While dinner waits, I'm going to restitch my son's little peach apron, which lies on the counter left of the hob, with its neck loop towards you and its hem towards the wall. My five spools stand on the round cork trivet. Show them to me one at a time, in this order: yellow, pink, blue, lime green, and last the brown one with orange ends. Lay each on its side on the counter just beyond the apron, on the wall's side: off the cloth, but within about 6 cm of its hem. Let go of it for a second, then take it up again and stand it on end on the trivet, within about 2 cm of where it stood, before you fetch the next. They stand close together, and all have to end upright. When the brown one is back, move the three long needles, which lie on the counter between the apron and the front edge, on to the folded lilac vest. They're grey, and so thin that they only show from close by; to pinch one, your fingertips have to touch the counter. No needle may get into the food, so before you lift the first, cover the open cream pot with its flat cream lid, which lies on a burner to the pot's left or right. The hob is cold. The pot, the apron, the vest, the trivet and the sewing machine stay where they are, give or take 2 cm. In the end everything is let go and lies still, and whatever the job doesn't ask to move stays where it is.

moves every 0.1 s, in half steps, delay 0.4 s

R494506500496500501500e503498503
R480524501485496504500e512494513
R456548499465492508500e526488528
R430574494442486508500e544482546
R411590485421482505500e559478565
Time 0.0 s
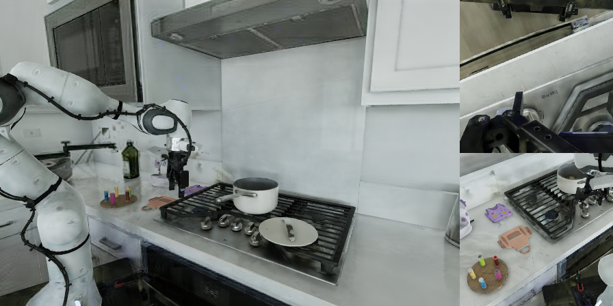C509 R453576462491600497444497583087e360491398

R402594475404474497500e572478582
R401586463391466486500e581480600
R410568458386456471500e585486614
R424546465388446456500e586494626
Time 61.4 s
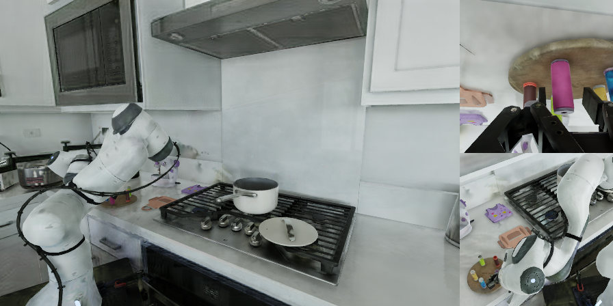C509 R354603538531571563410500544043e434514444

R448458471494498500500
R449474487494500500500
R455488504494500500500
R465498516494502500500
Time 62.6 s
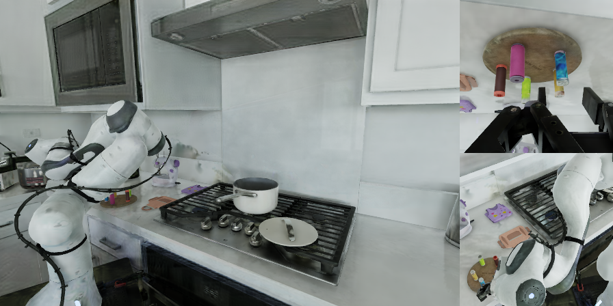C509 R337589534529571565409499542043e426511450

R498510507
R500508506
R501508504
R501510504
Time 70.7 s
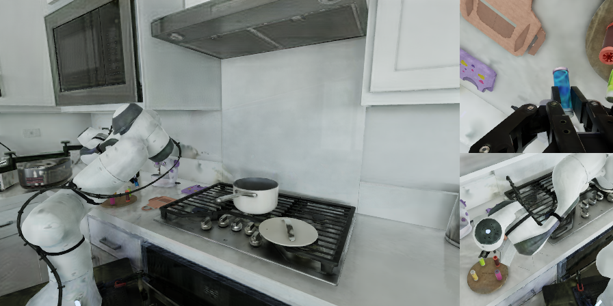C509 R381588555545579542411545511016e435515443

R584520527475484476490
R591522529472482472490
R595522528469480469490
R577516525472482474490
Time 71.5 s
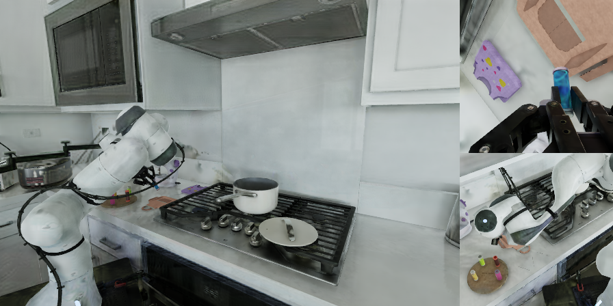C509 R406596560556577531423562485016e437517444

R560528523443480495490
R551530519441480497490
R542530518441480497490
R536530517440480500490
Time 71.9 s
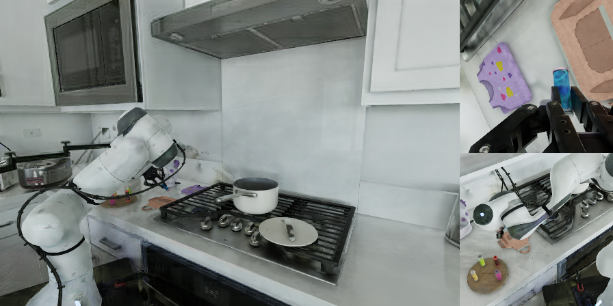C509 R418598562559577523431563464016e437519446

R529528515440480500490
R525526514440480500490
R518526514440480500490
R516526512440480500490
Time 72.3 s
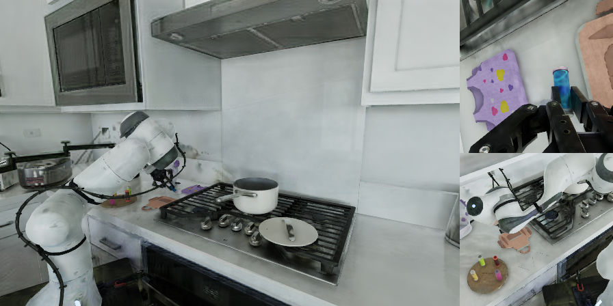C509 R427602564560579508438553442016e436522453

R505520511455488502490
R503520510457488501490
R500518506457488501490
R499514504461490502490
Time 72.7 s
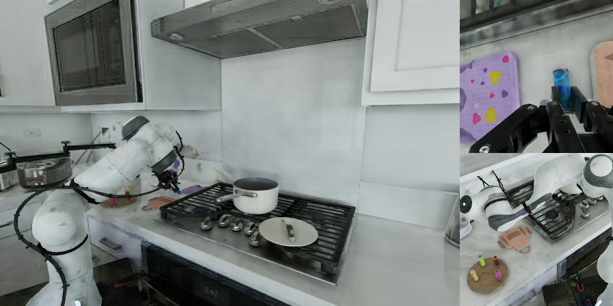C509 R432606565562578493447535423016e432526461

R497516505459490501490
R497516503454488500490
R497514503461490500490
R493514504469494502490
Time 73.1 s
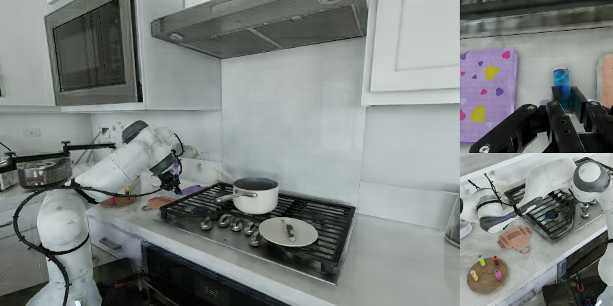C509 R434608566565575483453521414016e428530468

R493514506478496502490
R495510504484498502490
R495506504488500501490
R494504502492500502490
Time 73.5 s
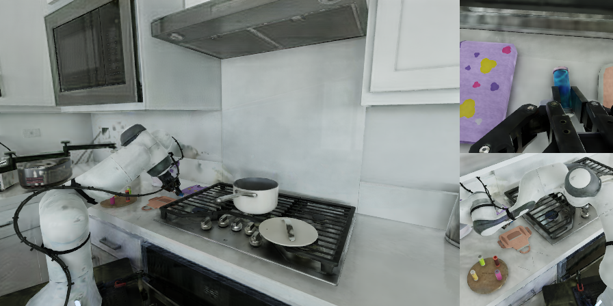C509 R434611566567570475459506409016e424534473

R492500502494502502490
R492500502
R492502502
R492502502
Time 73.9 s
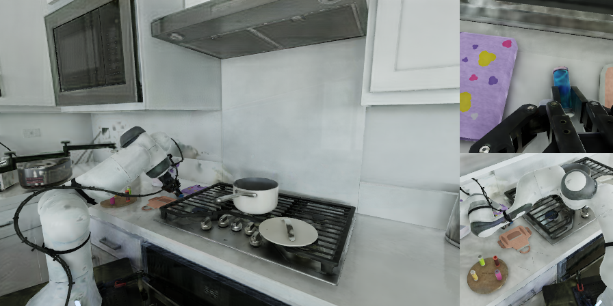C509 R435612566567569473460502408016e423535475

R492502500
R496500499
hold
hold
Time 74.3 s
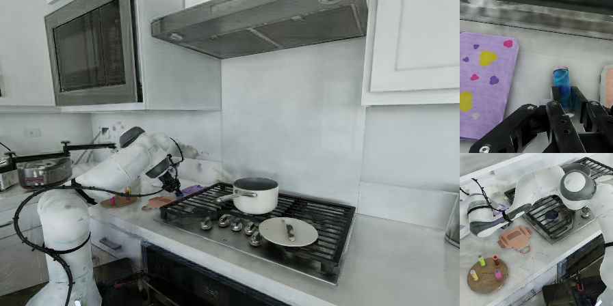C509 R434612566566569472460501408016e422536476

hold
hold
hold
hold
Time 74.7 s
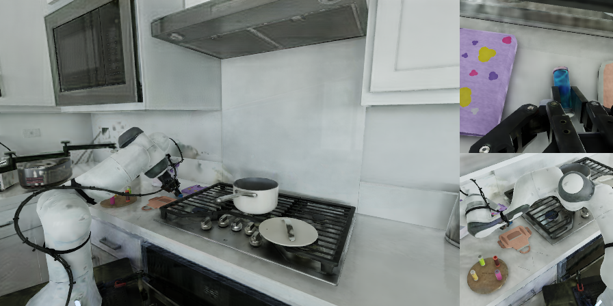C509 R434612566566569470460499409016e421536477

R499502498500498500523
R499502498500498500523
R499500498500498500523
R499500498500500500514
R499500498500500500505
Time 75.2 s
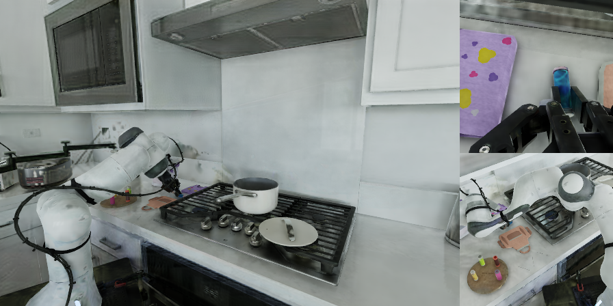C509 R434612566566569470459499409016e421536477

hold
hold
hold
hold
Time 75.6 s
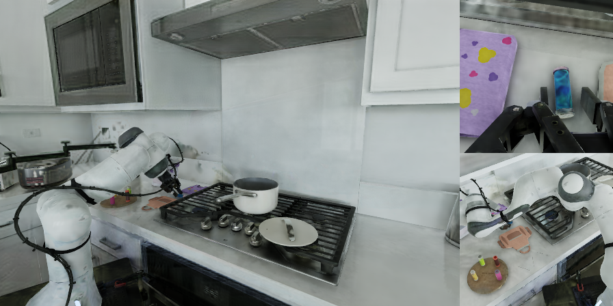C509 R434612566566569470460499409039e421536477

hold
hold
hold
R500500500
R500502500
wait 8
R499502502502500499462
R499502502502500499462
R499502502502500499465
R501502502502500499475
R501502502502500499484
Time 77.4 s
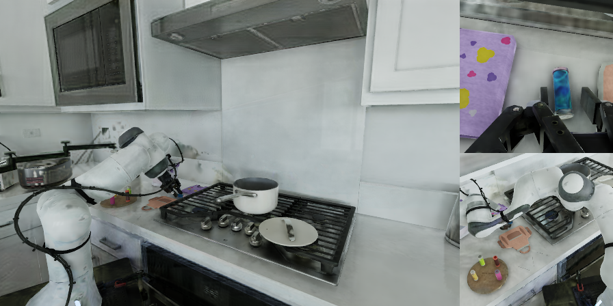C509 R434612566566569470460499408035e421536477

R501502502502500499485
R501502502500500500485
hold
hold
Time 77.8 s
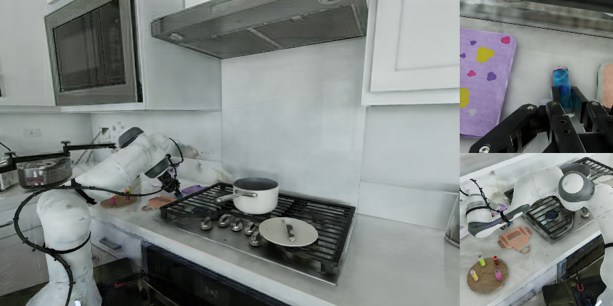C509 R434612566566569470460499409016e421536477

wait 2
R501496502504500499490
R501490502506502500490
R497484503523508500490
R494480502536514503490
R493474498546518502490
R494468493550518501490
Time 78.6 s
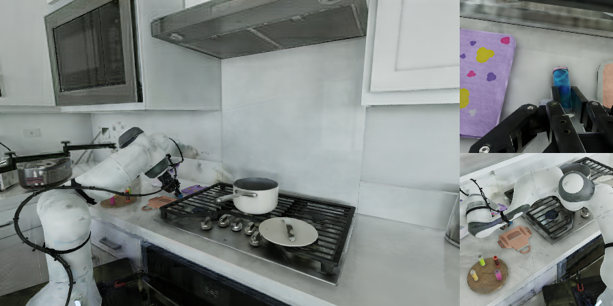C509 R434612566566569470459500409016e422536476

R491464488552520500490
R488460485553520498490
R481460482553520498490
R478460479553520496490
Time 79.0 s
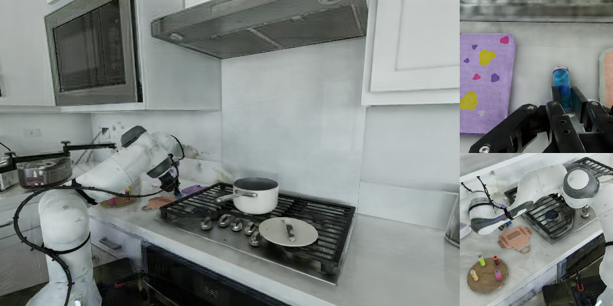C509 R432611568561576479451516414016e426533471

R473460478552520494490
R471460479552520494490
R468460480554520492490
R466458480554522492490
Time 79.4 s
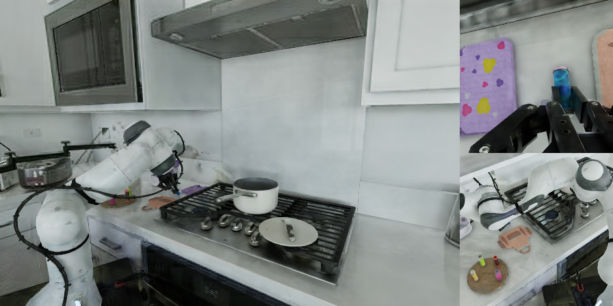C509 R428607568556582494440535428016e432528463

R459458480554522492490
R453456480554522494490
R444456478554522494490
R438454478554522494490
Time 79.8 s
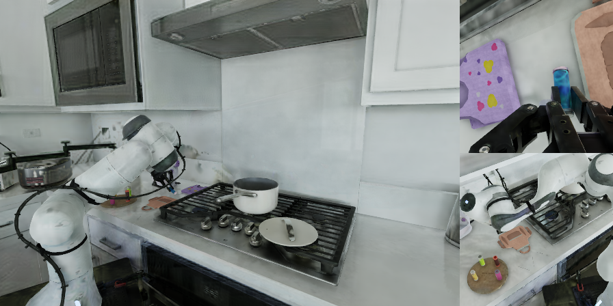C509 R421603566555583509432551447016e436523454

R431456475548522499490
R429456476541522507490
R447462481531518508490
R448464483528518511490
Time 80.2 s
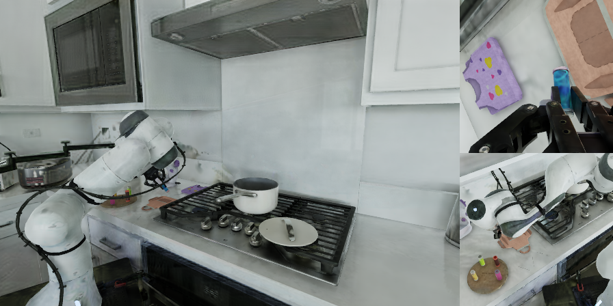C509 R411599564555580524425560471016e437519448

R441466483525518514490
R435468481525518514490
R423468477523518516490
R419470476521518517490
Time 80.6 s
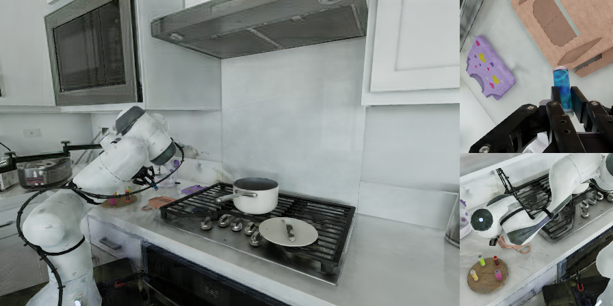C509 R399594561552579533419558489016e436517445

R417470477521518517490
R435476482516516512490
R433476483516514512490
R427476485516516514490
